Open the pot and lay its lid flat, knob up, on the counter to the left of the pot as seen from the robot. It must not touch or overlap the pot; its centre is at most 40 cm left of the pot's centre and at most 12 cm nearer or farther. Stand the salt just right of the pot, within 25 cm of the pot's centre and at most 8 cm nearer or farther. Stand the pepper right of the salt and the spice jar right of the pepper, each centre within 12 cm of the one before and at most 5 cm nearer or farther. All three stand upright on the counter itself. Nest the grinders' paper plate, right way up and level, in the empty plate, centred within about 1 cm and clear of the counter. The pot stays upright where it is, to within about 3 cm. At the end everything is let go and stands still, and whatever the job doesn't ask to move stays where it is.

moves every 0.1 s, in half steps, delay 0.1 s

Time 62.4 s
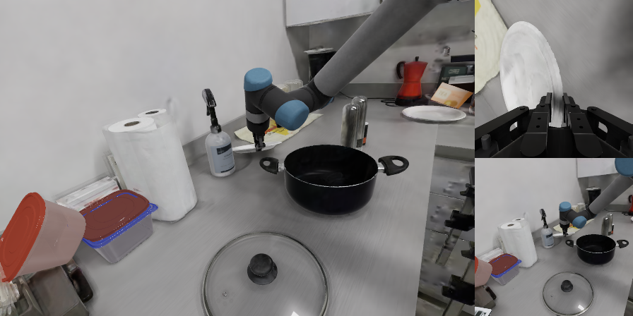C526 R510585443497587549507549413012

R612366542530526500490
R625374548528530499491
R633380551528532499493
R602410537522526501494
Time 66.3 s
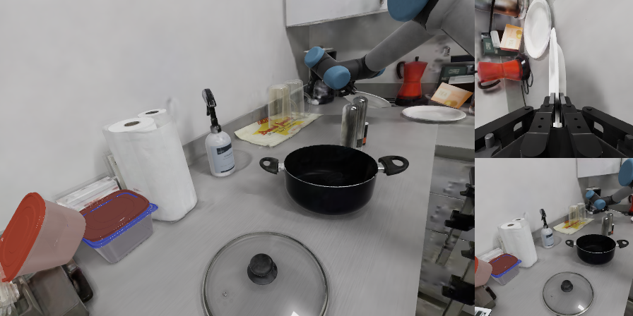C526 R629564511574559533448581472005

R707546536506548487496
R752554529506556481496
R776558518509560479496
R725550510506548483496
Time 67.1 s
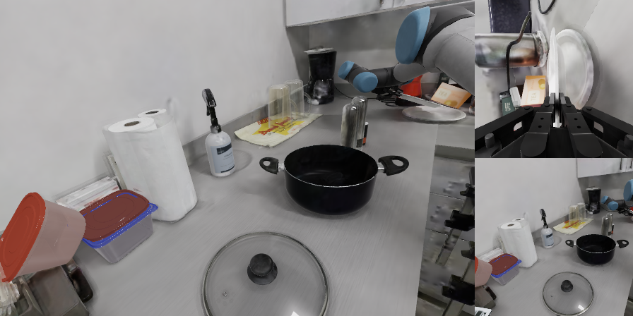C526 R685575517589546500454589498005

R571522493501514492496
R539516497500508496496
R520512499
R510510499
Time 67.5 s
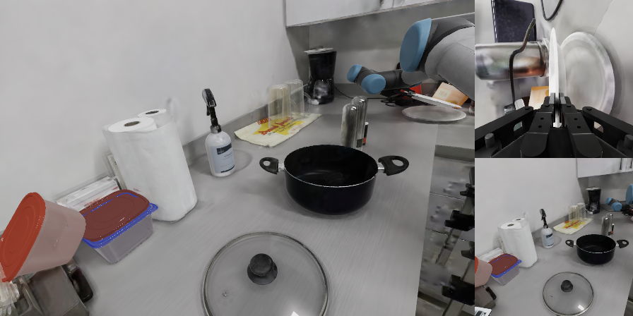C526 R695577516590542494458591503005

R506510499
R504508499
R502506500
hold
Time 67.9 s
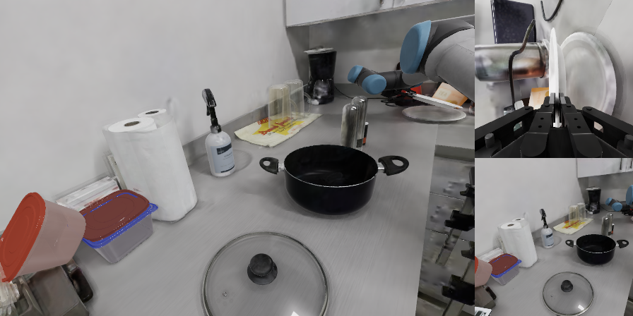C526 R697578516590542494458591503005

hold
hold
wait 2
R508502497500496500496
R521506497500492500496
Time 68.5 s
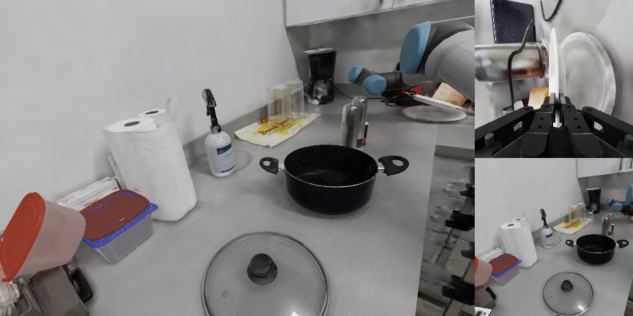C526 R697578516590542493458591503005

R531510494500488500496
R535508494500488500496
R531510494500488500496
R523512495500492500496
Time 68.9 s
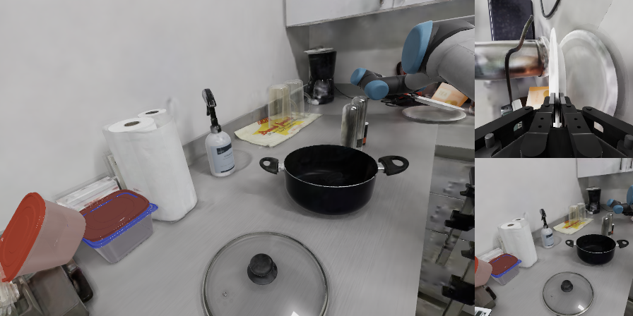C526 R699580515591542496458591502005

R514512498500494500496
R508512499
R504510499
R502510498
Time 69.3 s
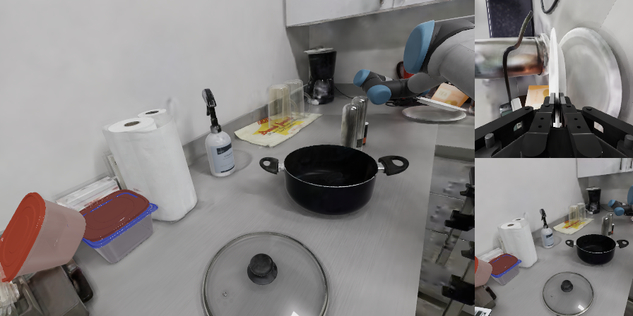C526 R702582515591542499458591501005

R502510498498498502514
R502508498498498502514
R500518498498500502514
R498526500498500500514
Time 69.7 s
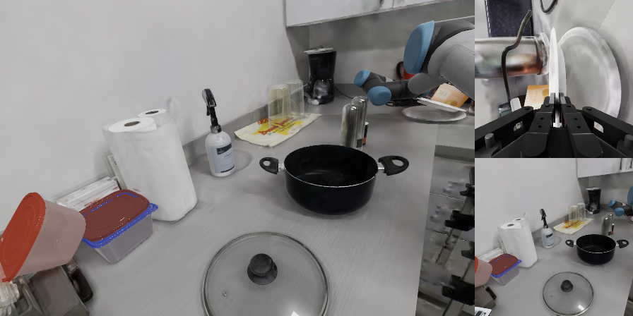C526 R702582515591542500458591501010

R494532499
R494536499
R492536501
R490536501
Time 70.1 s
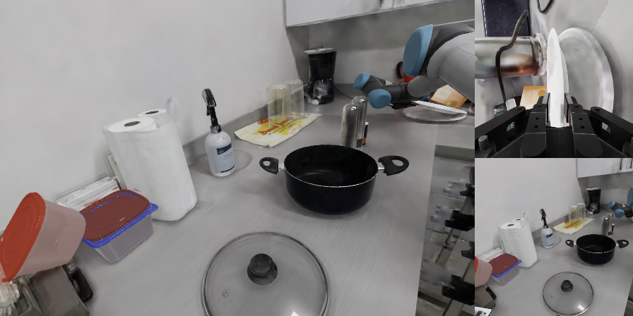C526 R702586514591542499458591500019

R490536503
R490536503
R490536503
R490534503
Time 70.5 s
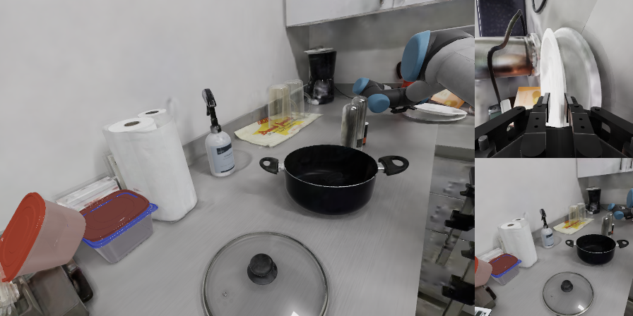C526 R701591514591542499458591499019

R488534502
R488534502
R490526503
R492516503
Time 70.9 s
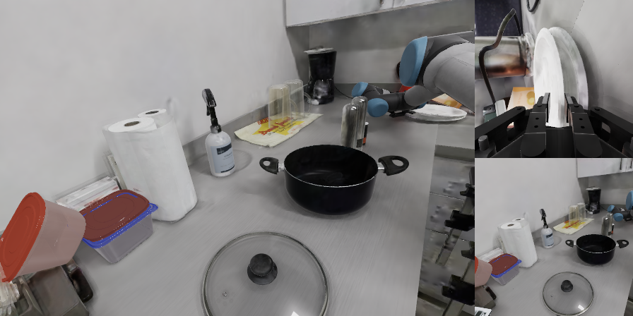C526 R701596514591542499458591499019

R483508504
R475500503
R467498504
R461496503
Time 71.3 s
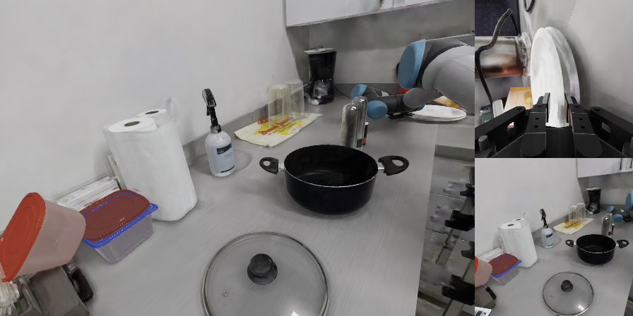C526 R699598514591542499458591500019

R459494503
R457490503
R455480503
R453468502
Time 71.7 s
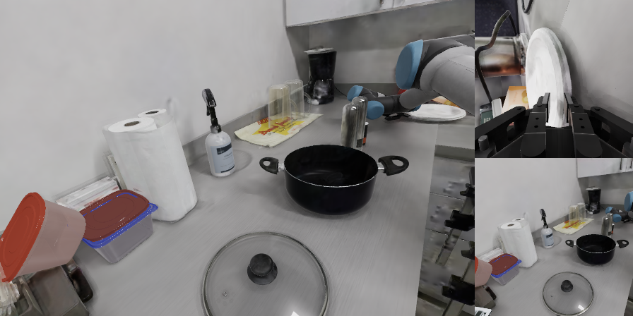C526 R695599514591542499458591499019

R445438503502500500529
R437412504502500500529
R433394504502500500540
R433386504502500500540
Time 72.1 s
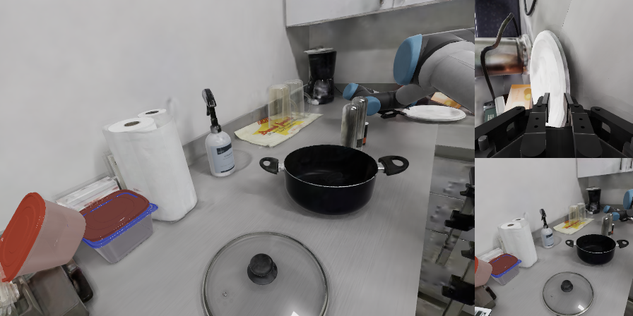C526 R690594514590543499457590499026

R449408502502500498540
R464432502504500499538
R478454501504500499527
R486470502504500499526
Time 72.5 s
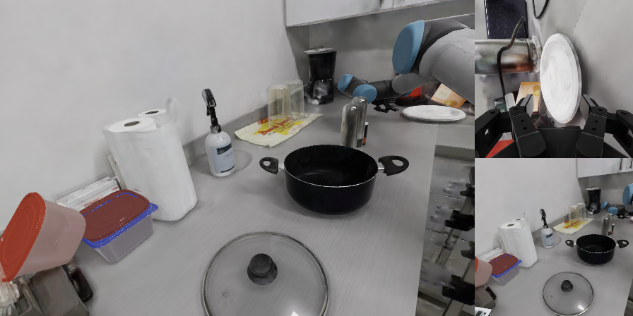C526 R684585514590543499457590499066

R492478503502500500513
R494482503
R494484503
R496488501
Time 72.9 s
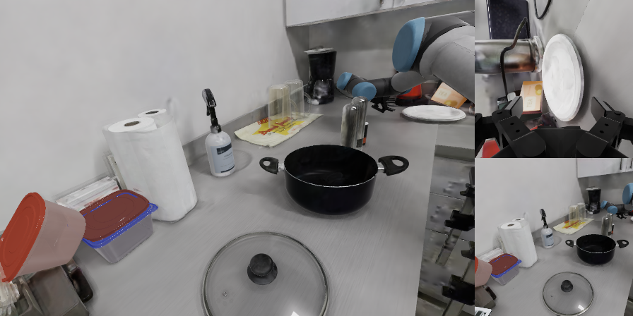C526 R683582514591542499458591499085

R498492502
R500496502
hold
hold
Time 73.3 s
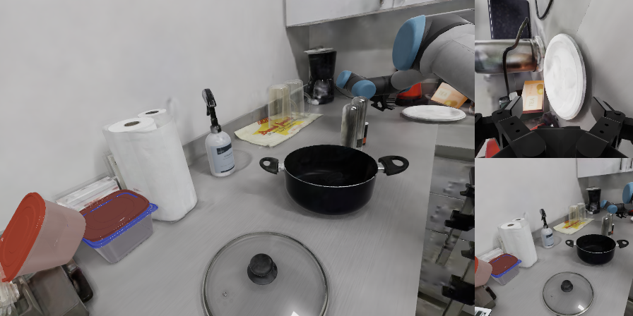C526 R682581515591542499458591500085

hold
R502504500
R502504500
R502504498
R502504498
R500506498
R500506498
R500506498
R500506498
R500506498
R500504498
R500504498
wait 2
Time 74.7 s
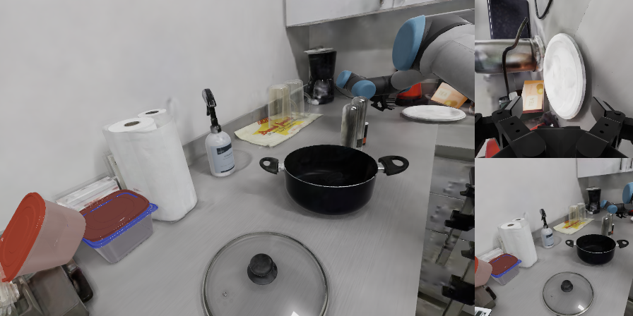C526 R682581515590543500457590500085

hold
hold
hold
hold
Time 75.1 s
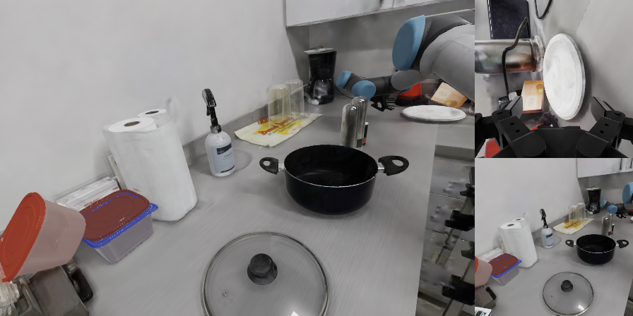C526 R682581515590543499457590500085

done
